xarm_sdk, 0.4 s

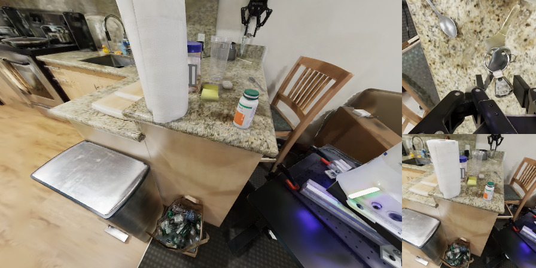R 694 -22 204, 8 -6 -99, 83 56 3, 41. Camera 99 574 239, 64 -38 -67, -47 -88 6
arm.set_servo_cartesian([694.3, -22.0, 204.0, 178.4, 5.6, 123.7])
arm.set_gripper_position(393)

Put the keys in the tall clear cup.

arm.set_servo_cartesian([708.3, 78.6, 288.2, 181.0, 39.8, 127.2])
arm.set_gripper_position(12)
